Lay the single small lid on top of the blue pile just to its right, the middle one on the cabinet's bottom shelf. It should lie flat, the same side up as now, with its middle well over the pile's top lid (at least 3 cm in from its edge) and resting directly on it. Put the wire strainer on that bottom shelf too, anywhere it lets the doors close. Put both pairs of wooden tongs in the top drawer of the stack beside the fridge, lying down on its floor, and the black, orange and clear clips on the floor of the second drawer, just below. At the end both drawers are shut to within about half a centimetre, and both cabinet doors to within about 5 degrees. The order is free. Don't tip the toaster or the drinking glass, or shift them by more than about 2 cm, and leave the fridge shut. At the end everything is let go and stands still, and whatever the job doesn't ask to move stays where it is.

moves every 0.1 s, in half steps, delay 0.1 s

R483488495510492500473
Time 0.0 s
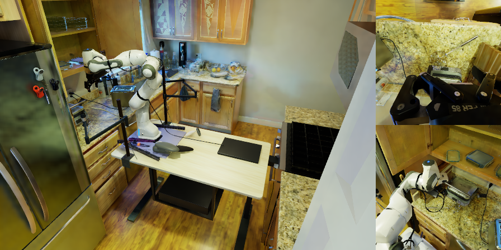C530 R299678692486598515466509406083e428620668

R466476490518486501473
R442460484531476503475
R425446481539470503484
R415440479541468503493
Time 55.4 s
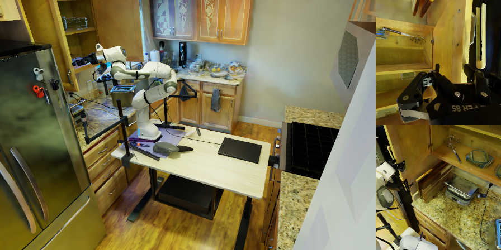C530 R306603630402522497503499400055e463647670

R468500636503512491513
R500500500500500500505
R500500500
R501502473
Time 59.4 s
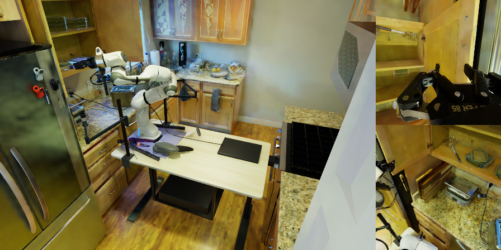C530 R308603611401516495505499400054e462649664

R473496432
R471496438
R470496446
R473496452
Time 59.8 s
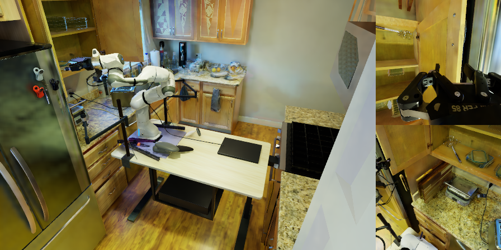C530 R306603602401515495505500400054e459647658

R474496460
R480498467
R479500473
R478500480
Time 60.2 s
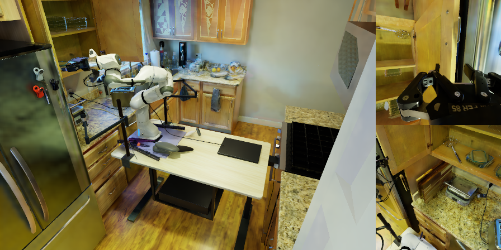C530 R303603597401515495505500400054e456645655

R476500482
R475500484
R477502484
R481502485
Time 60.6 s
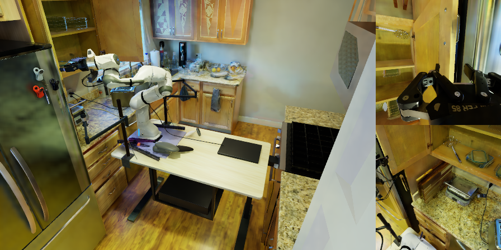C530 R301603595401515495505499400054e454644653

R487502486
R492502489
R494502489
R494502491
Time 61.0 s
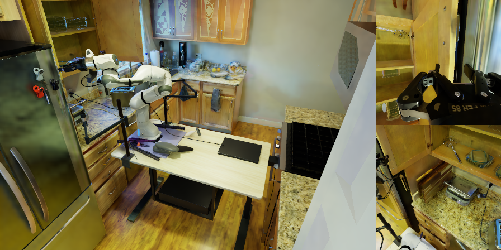C530 R299603595401515495505499400054e453643653

R495502493
R495500497
hold
hold
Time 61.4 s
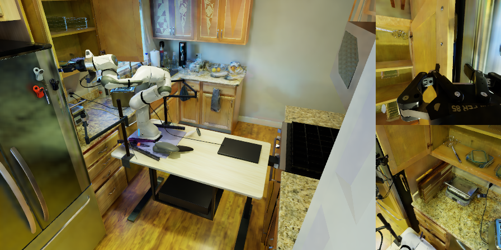C530 R298603594401514494506498400054e453643651

R504498501
R504500501
R504500501
R504502501
R505502503
R503502504
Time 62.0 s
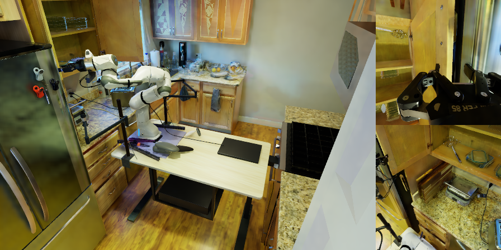C530 R298603593401514494506498400054e452643651

R503502504
R501502504
R501504504
R501504504
R501504504
R501504504
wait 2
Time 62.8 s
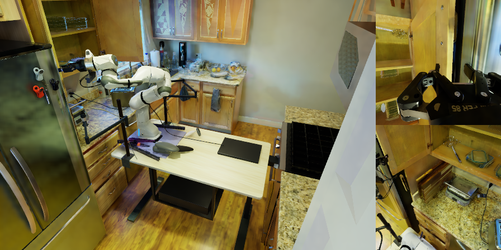C530 R298603594401514494506499400054e453644651

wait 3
R492502510
R483504519502500500500
R472502523
R463500523
R455498518
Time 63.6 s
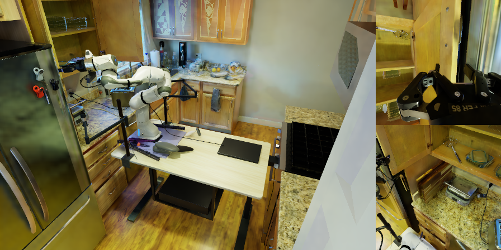C530 R297604597401515496504500400054e453644651

R448496516
R457494508
R468494504
R482494515
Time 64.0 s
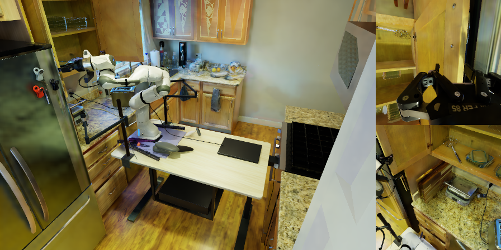C530 R293604599401514496504500400055e451642651

R495492527
R501492540
R507494550
R516496566500500500500
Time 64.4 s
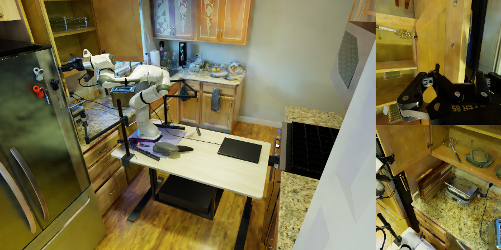C530 R293604602401515495505500400055e451641652

R522498577502502498500
R528500588501504496500
R530504596503506493500
R524506577503504495500
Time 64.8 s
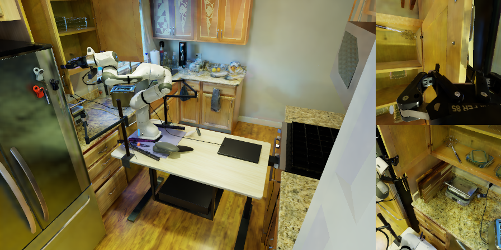C530 R295603613401516496504499400055e455642658

R522506579503504493500
R521508584503506493500
R519508582503506491500
R518508588503506491515
